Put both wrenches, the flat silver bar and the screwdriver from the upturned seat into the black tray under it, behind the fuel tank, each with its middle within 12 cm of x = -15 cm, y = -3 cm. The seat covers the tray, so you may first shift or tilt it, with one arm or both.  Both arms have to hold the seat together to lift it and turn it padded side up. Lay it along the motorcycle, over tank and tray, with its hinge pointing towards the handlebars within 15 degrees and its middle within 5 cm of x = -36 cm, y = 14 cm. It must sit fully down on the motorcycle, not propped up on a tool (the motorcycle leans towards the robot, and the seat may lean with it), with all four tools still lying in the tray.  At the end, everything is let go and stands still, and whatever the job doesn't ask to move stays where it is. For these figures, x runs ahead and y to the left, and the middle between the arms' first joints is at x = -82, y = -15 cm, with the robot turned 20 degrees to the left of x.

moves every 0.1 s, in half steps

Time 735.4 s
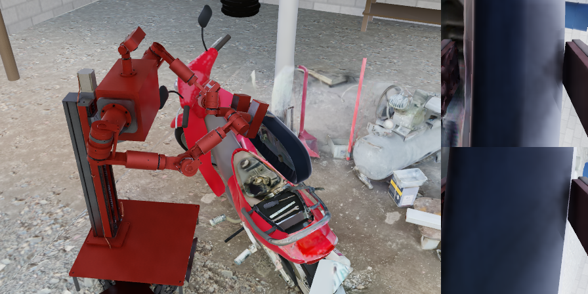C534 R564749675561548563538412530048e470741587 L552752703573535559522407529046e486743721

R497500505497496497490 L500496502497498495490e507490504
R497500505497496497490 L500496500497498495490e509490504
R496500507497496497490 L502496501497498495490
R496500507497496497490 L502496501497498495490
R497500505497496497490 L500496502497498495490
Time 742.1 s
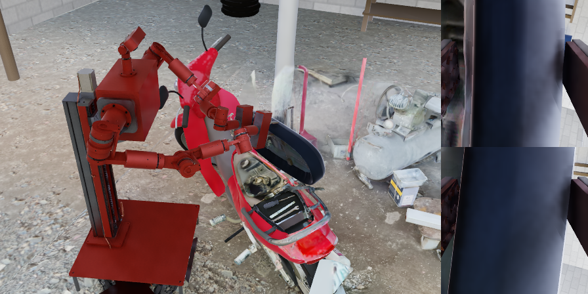C534 R570760679558538572519408533048e467743591 L555764705567530568509406533046e484741716

R474508486504502493490 L478502485502504493490
R474508488504502493490 L478504485502504493504
R474508488504500491490 L480506485500506494500
R476510488504500491490 L480506485499508496500
R476510486506502490490 L480508485500508498500
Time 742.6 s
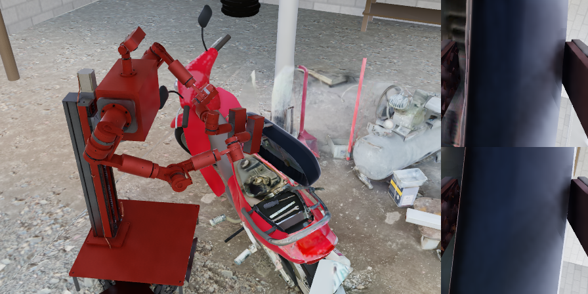C534 R564761676561530573512405528048e459756588 L549765701572525565504405532046e481745716

R476510486506502490490e476540469 L480510487502506500500
R481508490503500495490e490526468 L485506489
R483508490502500493490 L485510489500506500500
R480512487504502491490 L482512486500508500500
R476514486506502490490 L480516485502508500500
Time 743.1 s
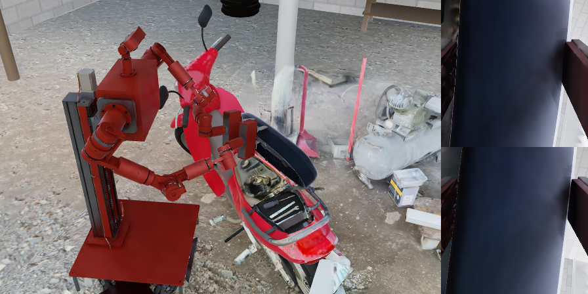C534 R558763673564521574504403524048e453764582 L545766698576523561502405532045e479748717

R476514486506500490490e481528459 L480516485502508500500
R487510491502500493490e500512459 L487512491
R497508497 L495508497501502504535
L498504499503502503535
L498502500502502501521
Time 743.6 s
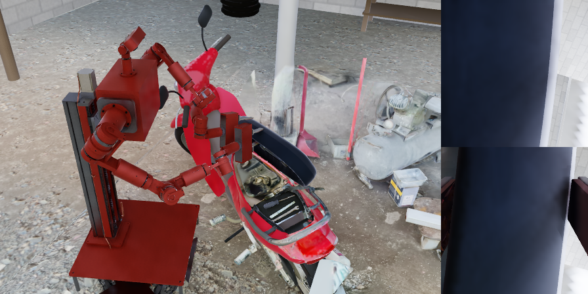C534 R554765673564518575498403525048e451767577 L543767695579522558502406533079e478750717

R503498495503502505490 L498504500
R503498495503502505490 L498506500
hold
hold
L489496497499502504500
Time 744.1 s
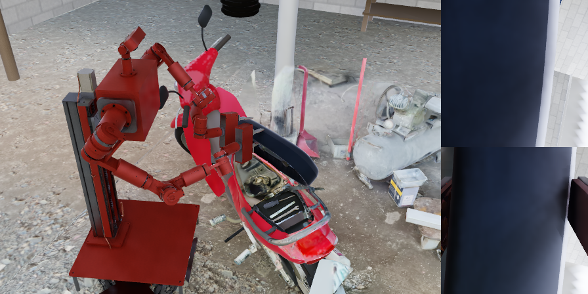C534 R555765672564518574500403524048e452767577 L543767695579523557504406533080e478750717

L478492495498504507500
L476492494497504505500
Re512496481 L475492492497504505500
Re513494478 L475492492498504507500
L475492492498504507500
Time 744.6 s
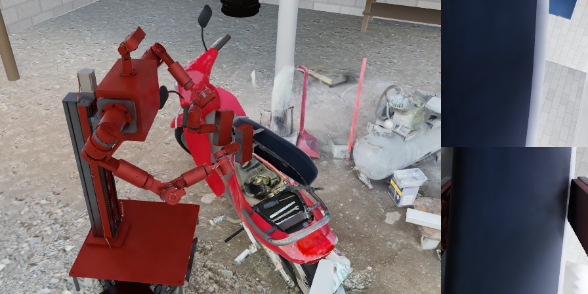C534 R555765672564519574500403524048e453766575 L536765693579529554511407535080e479750718

L475492492498506507500
L475492492498506507500
L486496495
R493504498503500497490 L491488498499500504500
R488508493504500493490e495508472 L492478500500500506500
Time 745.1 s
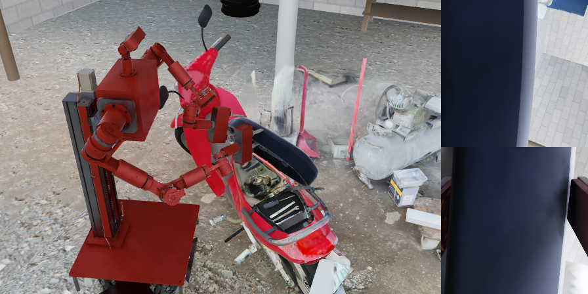C534 R554766672564517575498403523048e452767573 L532762692579534551516408535080e480748718

R487510491504502493490e497508466 L492474500497500505500
R487510491503502495490 L492474500497500505500
R485510491502500493490 L492474502498500507500
R487510491504500493490 L492474500498500507500
R487512491505502495490e507498461 L492474500495500505500
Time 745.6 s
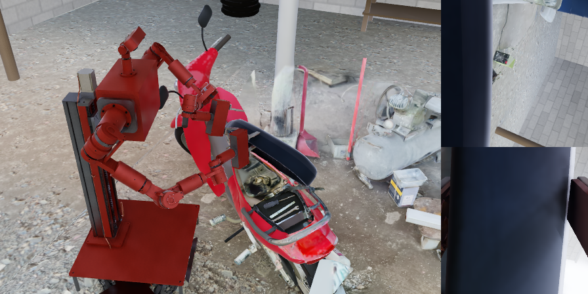C534 R550768670566509575492402519048e450769567 L530755692577540550522410538080e482744716

R485512491505502495490e507498463 L492474500495500505500
R485514489502500493490 L495474503
R485514489499504496490 L497474505
R492510494 L499484502
R498504499e507494488
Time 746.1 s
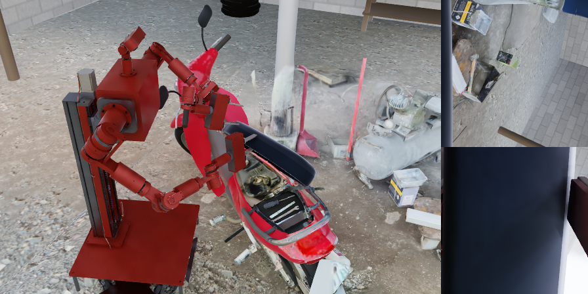C534 R547770668568506573490402517048e449770562 L529749693576542550523411539080e484740716

R500502498e510494489
R501504498
hold
hold
R495506495502510493490
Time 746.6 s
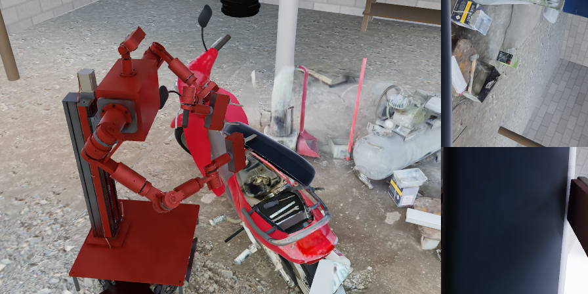C534 R547770668569505572489402517048e450769560 L529749693576542550523411539080e484740716

R492512492505520488490
R487518491505514488490
R483518490505504488490e512490476
R486518485508502490490
R491512490504500491490
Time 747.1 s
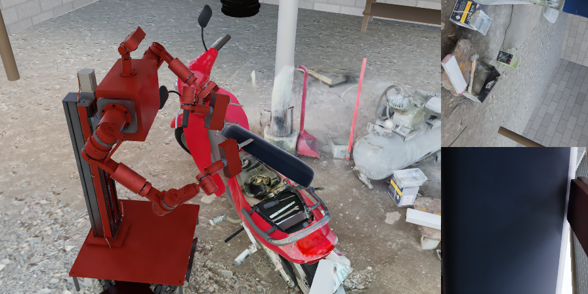C534 R544774665575494566481403512048e450769557 L529749693576542550523411539080e484740716

R492514492500500494490
R489520490502500493490
R485522491504498491490
R485522491504498491490
R485522489504498493490
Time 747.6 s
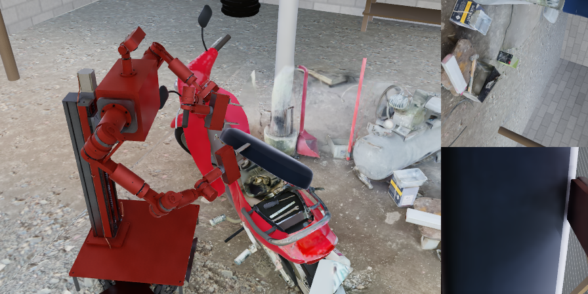C534 R540779663573486567474404509048e447771557 L529749693576542550523411539080e484740716

R485522491504498493490
R488520493503500495490
R488522493503500497490
R488524493503498497490
R488524493503496497490
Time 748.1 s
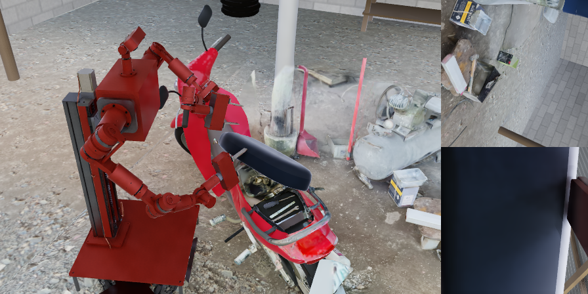C534 R537784661571481567468405506048e444774559 L529749693576542550523411539080e484740716

R488526493
R488526493503498497490
R488528493e480512518
R491520496e481512513
R493520496499500504540
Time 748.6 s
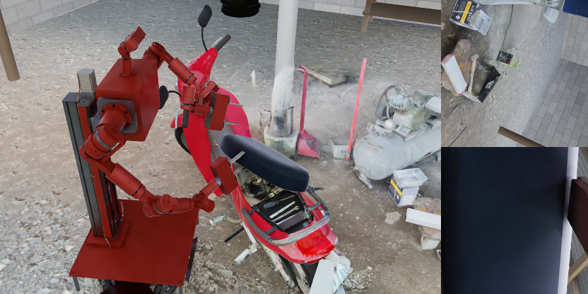C534 R535788659570477568467406503053e440776562 L529749693576542550523411539080e484740716

R493528496498500507540
R493534496494500508531
R489528499495500505510e475512500
R491528496495500505500e470514504
R492524494493502506500
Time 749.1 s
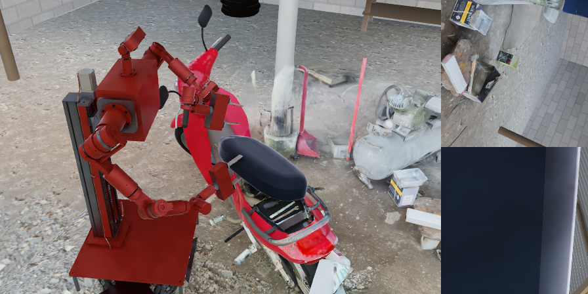C534 R533797658572486568475403506089e435778561 L529749693576542550523411539080e484740716

R491528496495502505505
R491528498497502503505
R493530498499502502500
R493528496499502502500e477510516
R491528498497502503500e473510517
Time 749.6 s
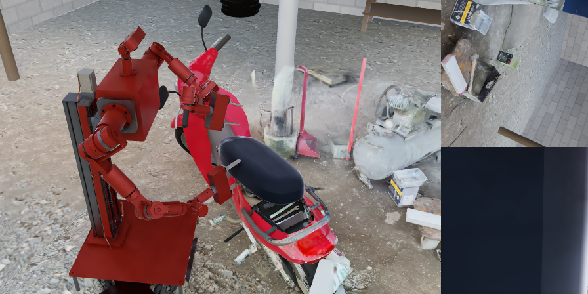C534 R531804657573489567479403508095e432780563 L529749693576542550523411539080e484740716

R493528496497504503500
R495518497
R498518499499500502500
R499526496499500504500
R499528494498500507500
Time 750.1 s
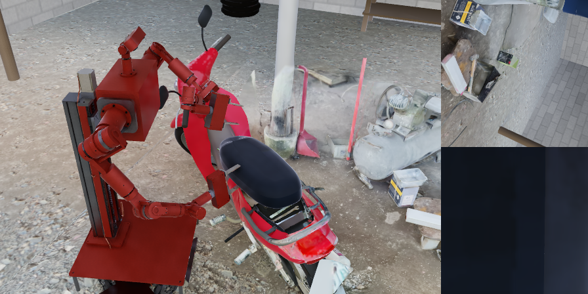C534 R530810656575494566483402509095e429781565 L529749693576542550523411539080e484740716

R497528497498500507500
R497528497500500506500e493502512
R499528496499500504500e493502512
R495532495496500507500
R494530493496500509500
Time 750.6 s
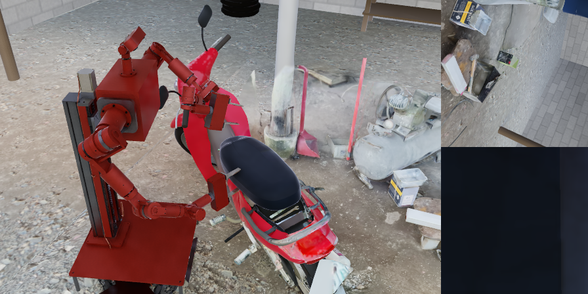C534 R530815655575497566489401508094e429781566 L529749693576542550523411539080e484740716

R493532489498502509500
R494532491498502509500
R494530491496502509500
R485514489
R478508485
